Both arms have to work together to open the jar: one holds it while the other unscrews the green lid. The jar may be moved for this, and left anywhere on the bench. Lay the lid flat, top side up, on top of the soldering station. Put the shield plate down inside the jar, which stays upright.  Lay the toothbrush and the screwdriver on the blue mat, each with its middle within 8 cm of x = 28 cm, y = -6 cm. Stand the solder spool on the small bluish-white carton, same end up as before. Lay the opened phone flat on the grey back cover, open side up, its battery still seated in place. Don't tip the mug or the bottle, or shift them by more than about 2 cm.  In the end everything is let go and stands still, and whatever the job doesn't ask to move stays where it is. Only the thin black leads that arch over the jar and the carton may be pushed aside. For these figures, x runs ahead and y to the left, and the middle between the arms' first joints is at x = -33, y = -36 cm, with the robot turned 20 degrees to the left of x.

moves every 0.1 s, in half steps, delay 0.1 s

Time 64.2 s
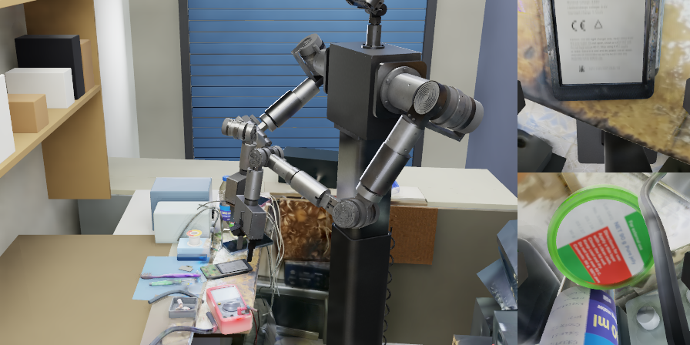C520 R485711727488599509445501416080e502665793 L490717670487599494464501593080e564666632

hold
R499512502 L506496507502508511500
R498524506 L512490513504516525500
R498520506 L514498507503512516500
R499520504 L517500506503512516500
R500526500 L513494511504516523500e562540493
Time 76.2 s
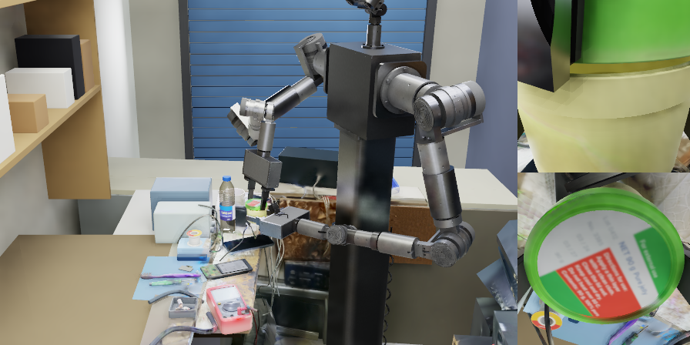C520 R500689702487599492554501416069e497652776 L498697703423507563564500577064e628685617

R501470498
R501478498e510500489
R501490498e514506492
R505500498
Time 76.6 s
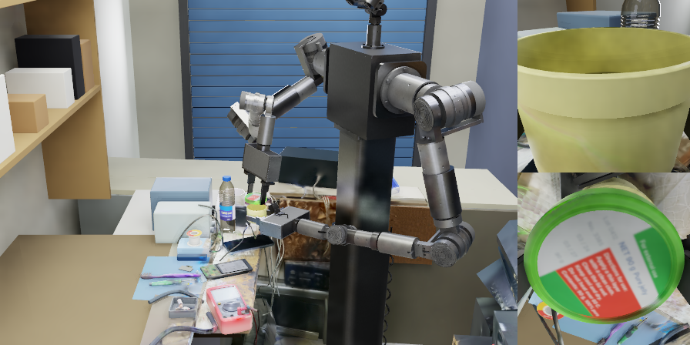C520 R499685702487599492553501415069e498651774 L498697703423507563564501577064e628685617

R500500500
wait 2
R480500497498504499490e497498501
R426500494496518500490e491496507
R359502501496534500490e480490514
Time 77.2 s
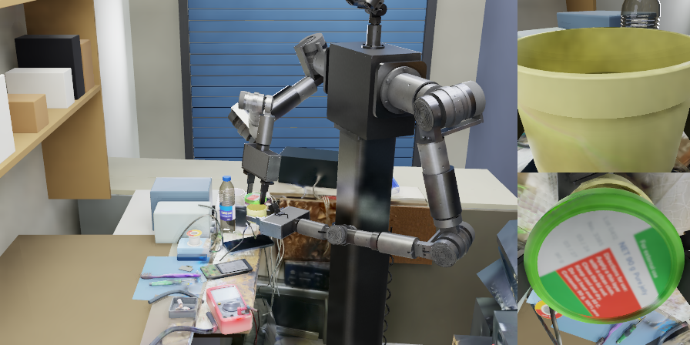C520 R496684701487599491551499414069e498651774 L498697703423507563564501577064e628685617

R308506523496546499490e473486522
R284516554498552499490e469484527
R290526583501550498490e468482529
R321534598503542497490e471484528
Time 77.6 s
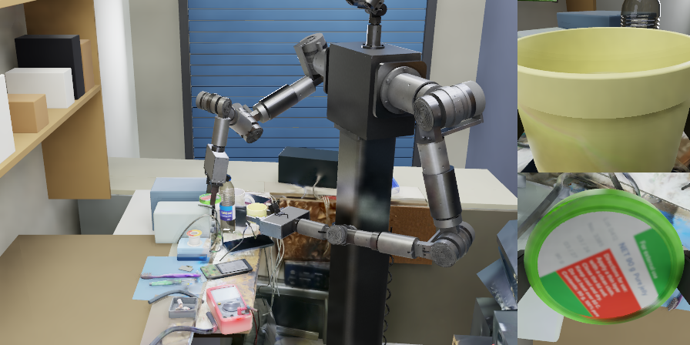C520 R457687708484599494521498402069e493649778 L498697703423507563564501577064e628685617

R371532591506532496490e476486523
R423522563503520497490e484490515
R471506526501508498490e493496506
R495502507
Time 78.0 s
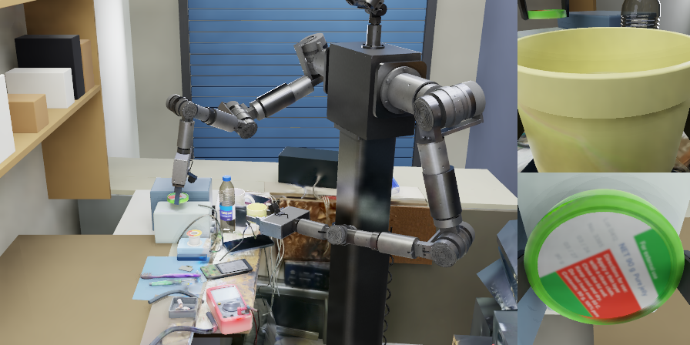C520 R433693723485599500501500400069e489646782 L498697703423507563564501577064e628685617

hold
hold
hold
L487508476500496500490e501500498
L458528416500482500490e511500506
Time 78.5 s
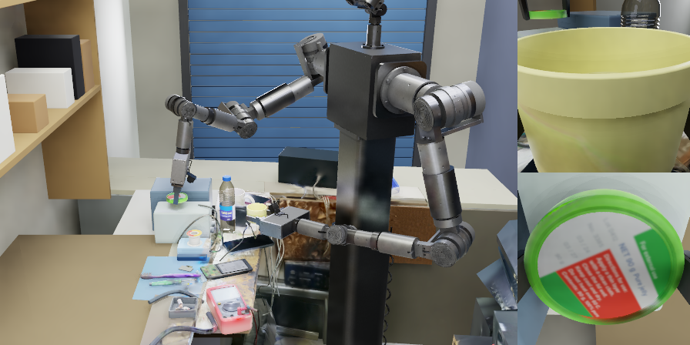C520 R433693723485599500501500400069e489646782 L498698703423507563563501577064e628685617

L434554343500466500490e521502518
L435572290501456498490e530502528
L456580268501452498490e531502533
L483572291500456500490e528500529
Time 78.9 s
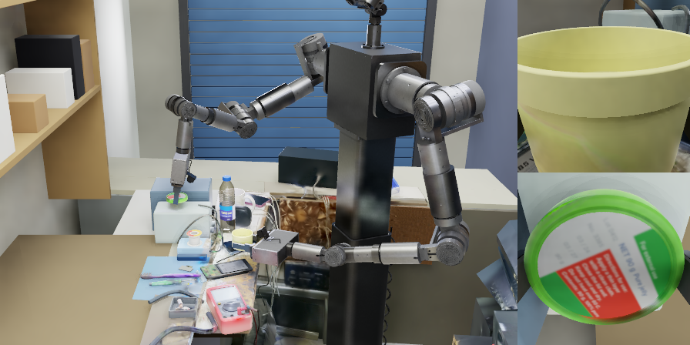C520 R433693723485599500501500400069e489646782 L486709668409506542542501591064e632686620

L501550364501470498490e520500520
L503522446501488498490e509500510
L502504490
hold
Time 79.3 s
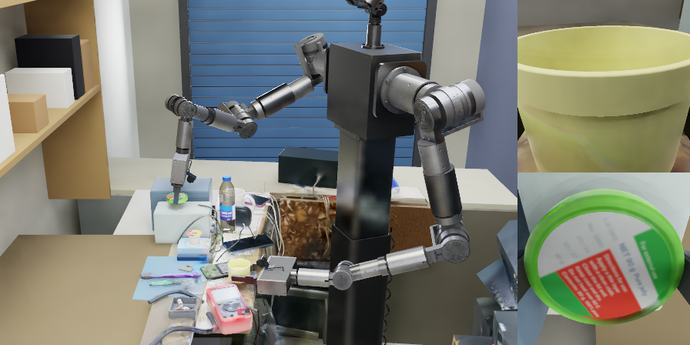C520 R433693723485599500501500400069e489646782 L485717644404507526526501597064e635686624

hold
hold
R500512500 L500512500
R500524500 L499524502
R502530501 L499528502
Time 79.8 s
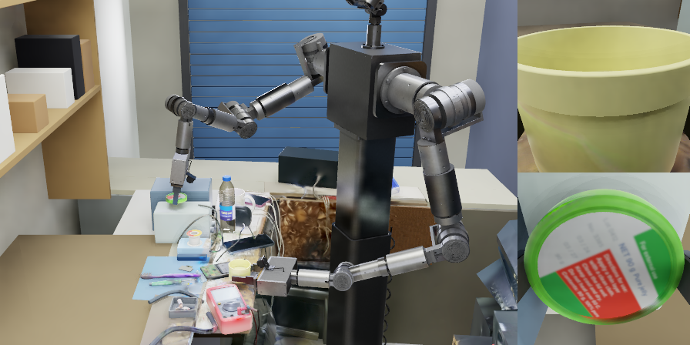C520 R432694723485599500501500400069e489646782 L485719644404507526526501597064e635686624

R502526501 L498524499
R502518501 L498518499
R500512500e514510490 L498510499
R500506500500500500514e514508490 L500504500500500500517
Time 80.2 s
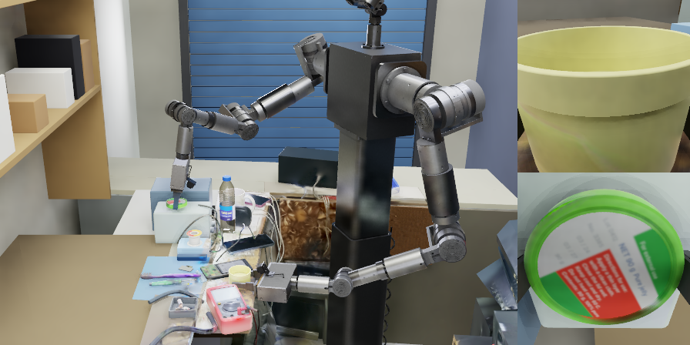C520 R432698724485599500501501400069e490648783 L485723644404507526526501597064e633686625

R506504496498500499511 L500502500500500500517
R503502499500500500505 L500500500500500500507
hold
hold
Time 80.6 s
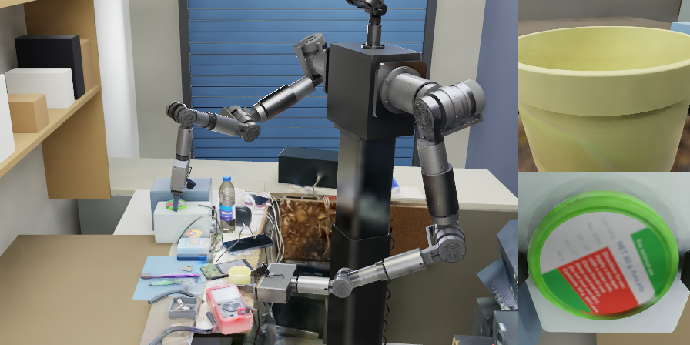C520 R432699724485599500501500400079e491649782 L485724644404507526526501597080e633686625

hold
R500488500 L501488498
R500476500 L500476500
R500472500 L500470500
R498470499 L500472500
R498470499 L502472501
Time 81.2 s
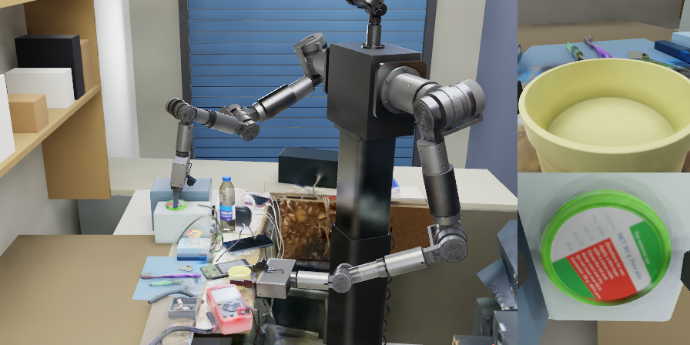C520 R432695724485599501501501400079e491647781 L485719644403507525525500597080e634686624

R498470499 L502472501
R499474497e505494487 L502476501
R502476505e508500490 L497478501497496486491
R510478508 L495480502494494475491
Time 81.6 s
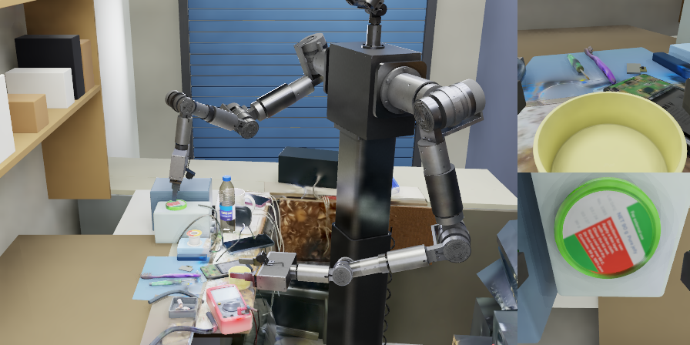C520 R432688724485599501501501400079e490645780 L484714644404512524524501597075e636686623

R505484510 L496476505496496482481
R504482512 L497480503497496480481
R505478515 L497480503497496473484
R504482512 L494474504497498480490
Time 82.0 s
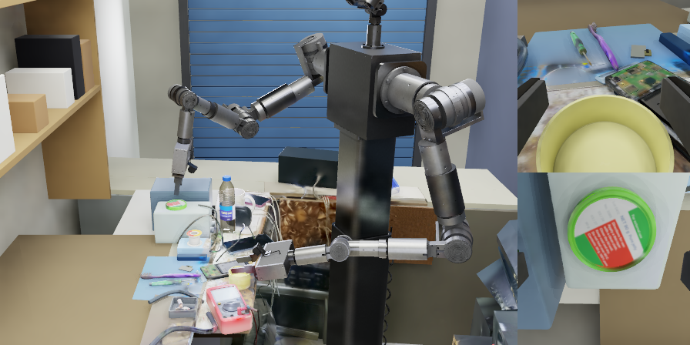C520 R434684726485599500501501400079e490645780 L484712644406529520521499598053e636685622

R504482512 L492474504494496481500
R505480515 L495476502494494475500
R504482512 L492474504497496480500
R504482512 L490472505496498482500
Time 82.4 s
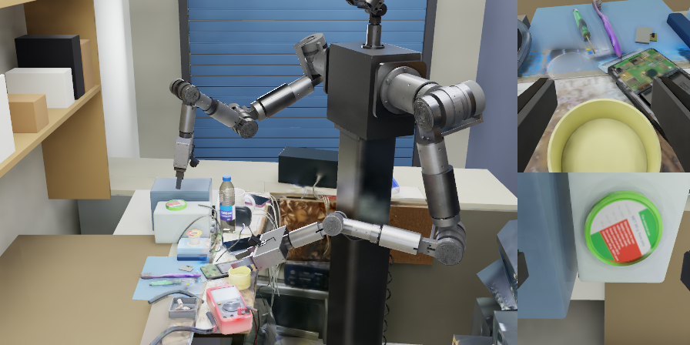C520 R435680729485599500501501400079e489646781 L484708644413547515517500599047e627686619

R505480515e503502499 L492476504494496475500
R502482511e505502498 L490476503496496482500
R507482511 L487472506496496482500
R507480515 L492476505494494475500
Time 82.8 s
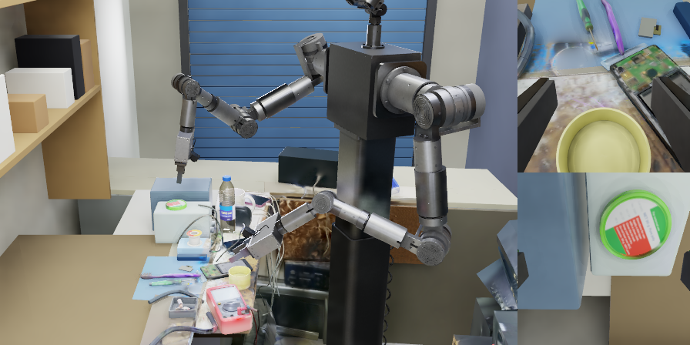C520 R436677732485599500501501400079e489646782 L483705645422561511514501599047e617685619

R504482512 L487468506496496482500e420488496
R500492504 L488478504500498494500e459490491
L494490500
hold
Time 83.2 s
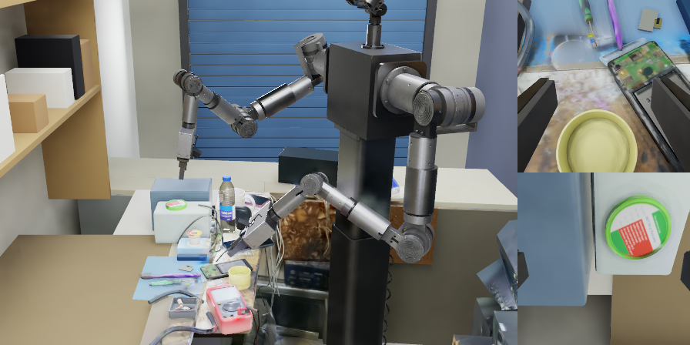C520 R437674733485599500501501400079e489646782 L482701646428569508512501599047e605684619

hold
L495504502500502500500e494498498
L483512513499504497500e481496499
L469524525498508493500e460492504
L453530536497510490500e440486506
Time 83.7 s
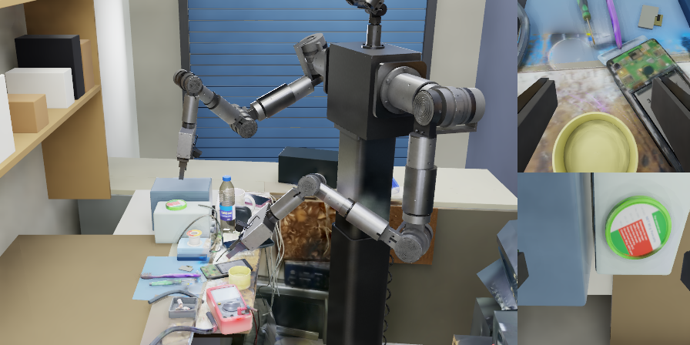C520 R437674733485599500501501400079e489646782 L480704647430571509514501599047e602683619

L439532544497512490500e424480508
L431534549496514488500e414472513
L429534548494514487500e405464514
L424528551495516485500e398454516
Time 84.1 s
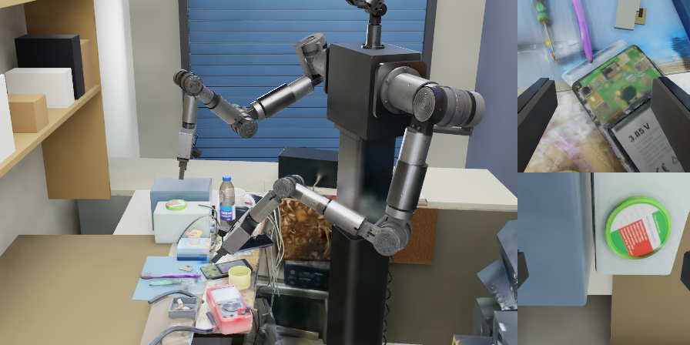C520 R437674733485599500501501400079e489646782 L468713657438577514523501597047e587678621

L426524545495516485500e398446518
L428516539497512486500e399438518
L435510531495510485500e406434519
L440504525495510485500e409428522
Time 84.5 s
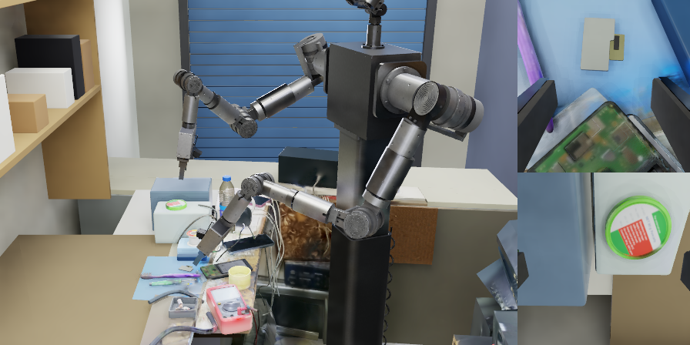C520 R437674733485599500501501400079e489646782 L453720666451586517534500594047e565666625

L447494517494508487500e420430520
L453490511495504490500e431432519
L461488507496504492500e444438520
L471488502496502494500e456448516
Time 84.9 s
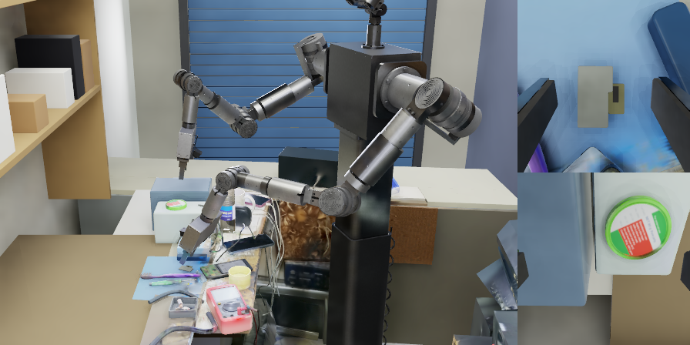C520 R437674733485599500501501400079e489646782 L444720669460590517538499593047e551653629

L478488501496500494500e467458514
L487490500e479474509
L493494502e492490504
hold
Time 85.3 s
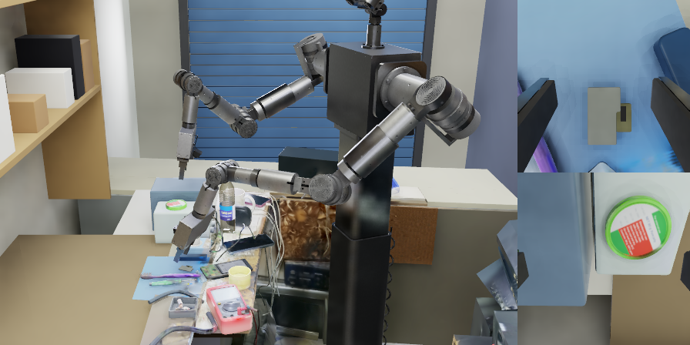C520 R437674733485599500501501400079e489646782 L441719669462591515538500593047e546647631

hold
hold
hold
L500506500500500500491
L500510500500500500491
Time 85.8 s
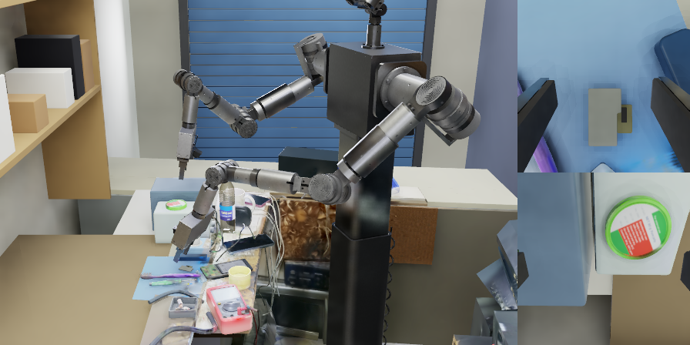C520 R437674733485599500501501400079e489646782 L441719669462591515538500593045e546646631

L502514501500500500495
L501512503
L502510501e495492490
L500508500e494490487
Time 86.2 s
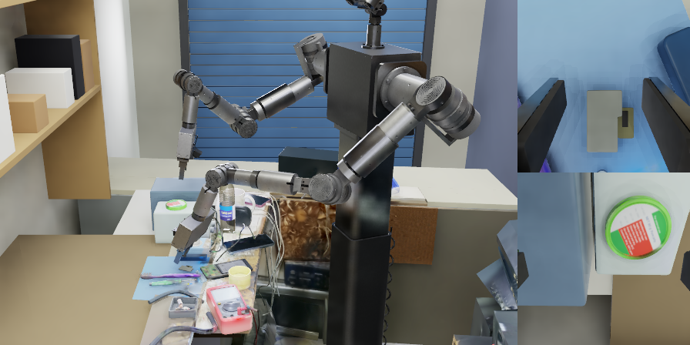C520 R437674733485599500501501400079e489646782 L441721671462591516538499592038e545646631

L498508493
L499510497
L500508500
L502506501
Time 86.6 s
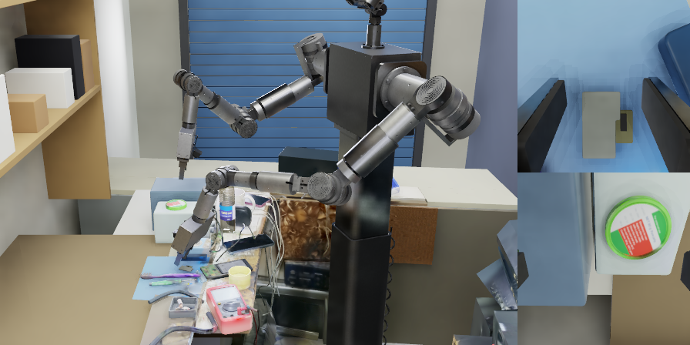C520 R437674733485599500501501400079e489646782 L441723670462591515538500593038e545645630

L500506500
L500508500
L500506500
L502504501
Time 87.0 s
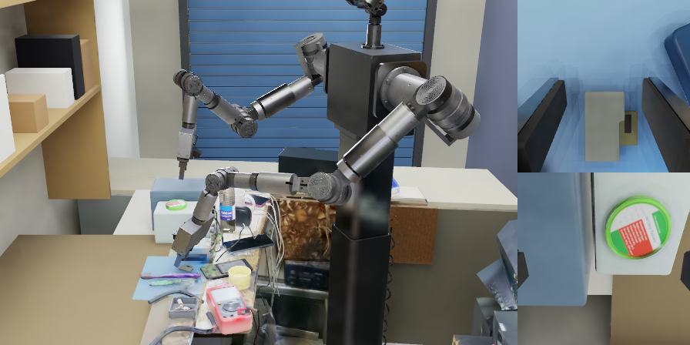C520 R437674733485599500501501400079e489646782 L441724669462591515538500593038e545646630

L502504501
L500506500
L500506500
L500506500
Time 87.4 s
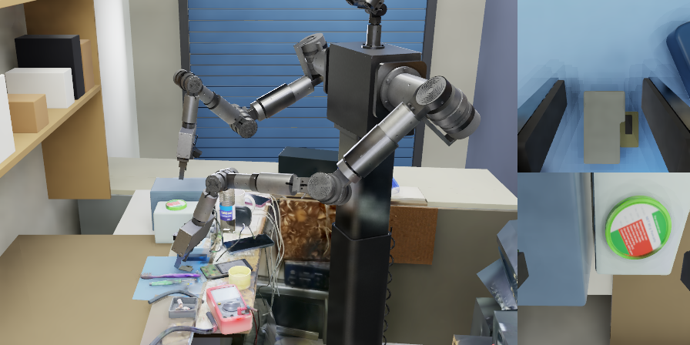C520 R437674733485599500501501400079e489646782 L441725669462591515538500593038e545646631

L500506500
L502506501
L502506501
L500504500
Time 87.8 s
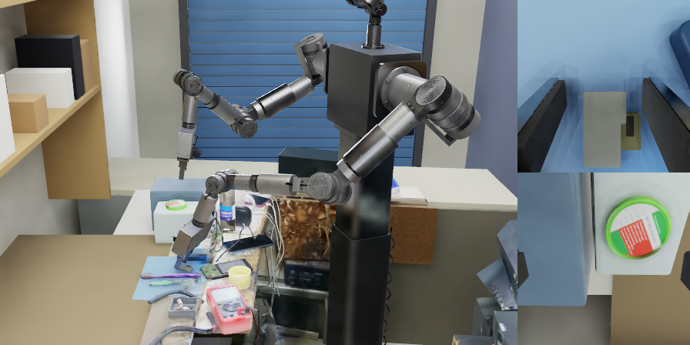C520 R437674733485599500501501400079e489646782 L441726669462591515538500593038e545646631

hold
hold
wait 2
L502506501
L502512501
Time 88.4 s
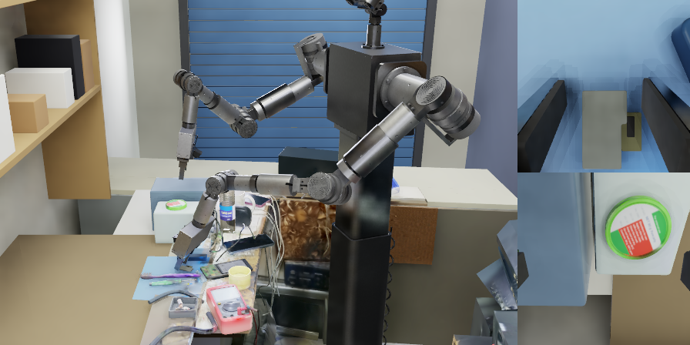C520 R437674733485599500501501400079e489646782 L441726669462591515538500593038e545646631

L502508501
hold
L502500501500500500495
L502502501500500500495
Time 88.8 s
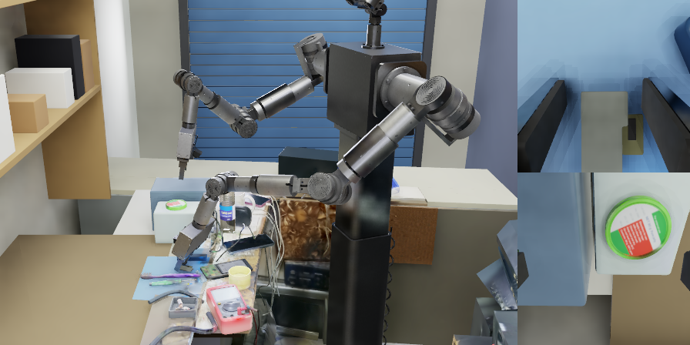C520 R437674733485599500501501400079e489646782 L441727669462591515538500593036e545646631

L500502500500500500495
L500500500500500500495
L500500500500500500495
L500500500500500500495
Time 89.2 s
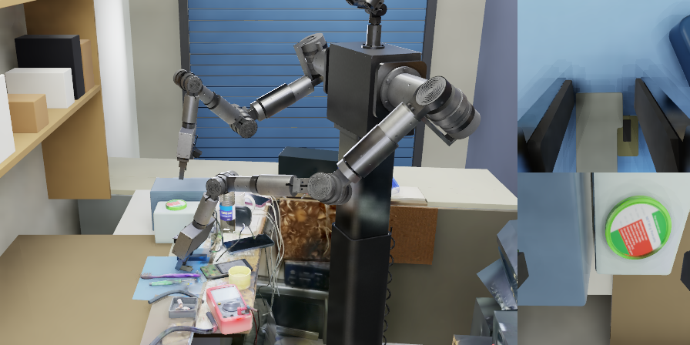C520 R437674733485599500501501400079e489646782 L441727670462591516538500592030e545646632

L500500500500500500495
L500500500500500500495
L500500500500500500495
L500500500500500500495
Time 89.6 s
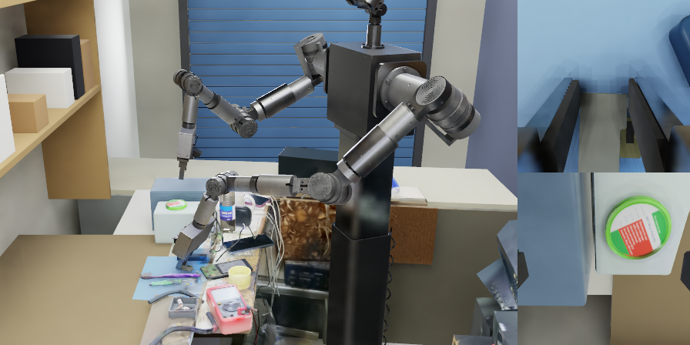C520 R437674733485599500501501400079e489646782 L441727670462591516538500592024e545646632

L500500500500500500495
L500500500500500500495
L500500500500500500507
L500488500
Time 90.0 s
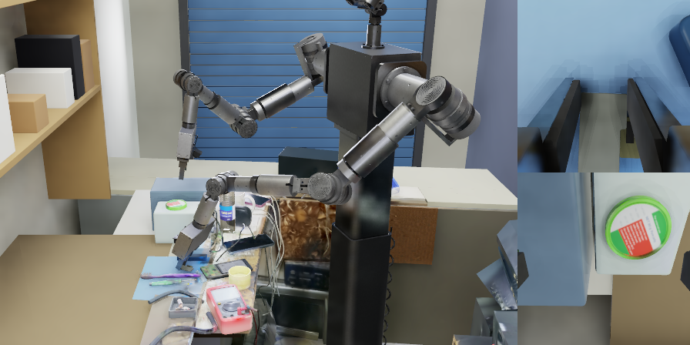C520 R437674733485599500501501400079e489646782 L441727670462591516538500592023e545646631

L501476498
L500470500
L498470499
L498472499
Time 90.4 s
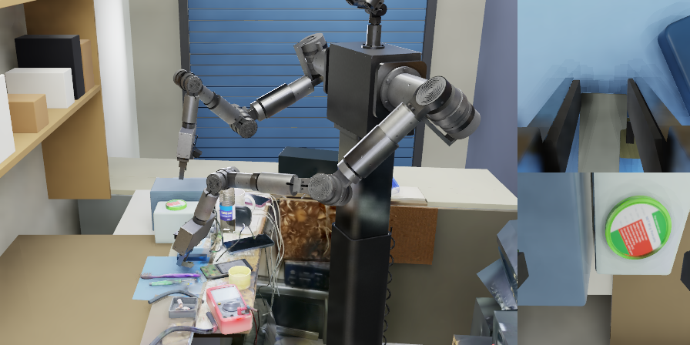C520 R437674733485599500501501400079e489646782 L441723670462591516538500592023e545646630

L498470499
L498470499
L498476499
L498488499
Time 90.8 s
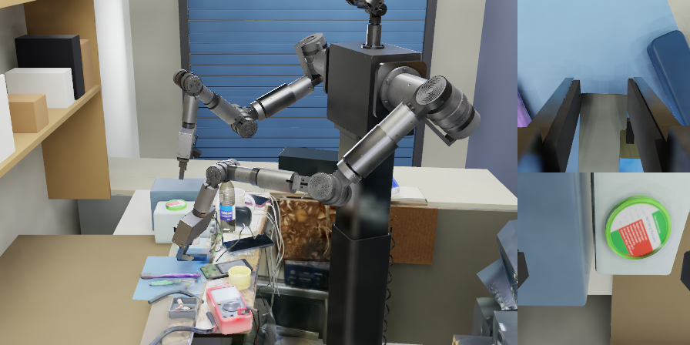C520 R437674733485599500501501400079e489646782 L441717670462591516538500592023e545645629

hold
hold
hold
L503498499e501502498
L512498496e508510490
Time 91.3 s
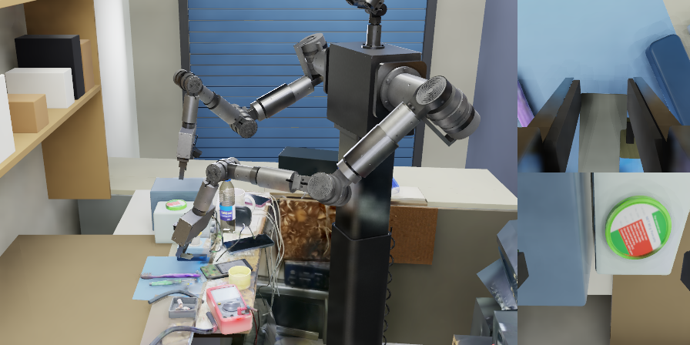C520 R437674733485599500501501400079e489646782 L441716670462591516538500592023e546646627

L526500488e519522477
L539502480501500498500e530534466
L553500473503498499500e539540459
L565496469e550548450
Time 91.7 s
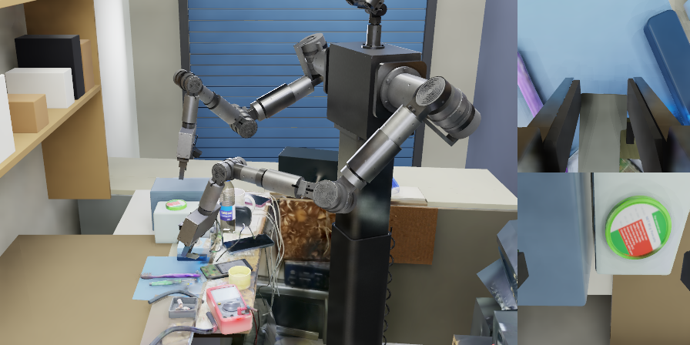C520 R437674733485599500501501400079e489646782 L447715667462591516538500592023e550650623

L576496462501498498500e558548447
L585492461e562546448
L592488457500496500500e571546445
L599486458e573542446
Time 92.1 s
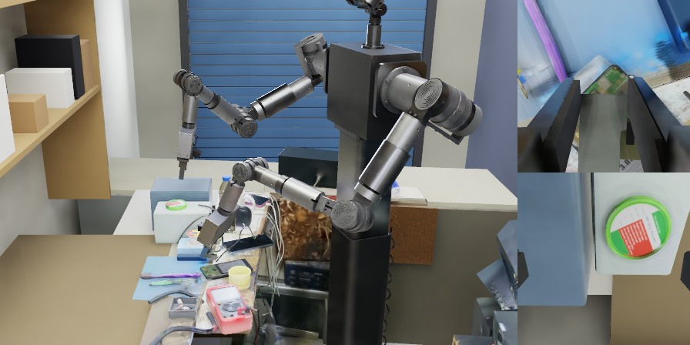C520 R437674733485599500501501400079e489646782 L463712660462591516537499593023e561659612

L601482458498498499500e573536448
L596480461e569528453
L586480468500498500500e562522459
L572484473e553516466
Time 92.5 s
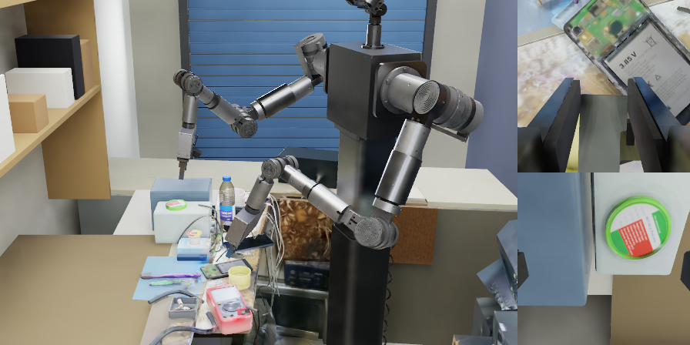C520 R437674733485599500501501400079e489646782 L483707652462591514535500594023e575666603

L555488478e541512475
L533492486e525506486
L513498494e510502495
hold
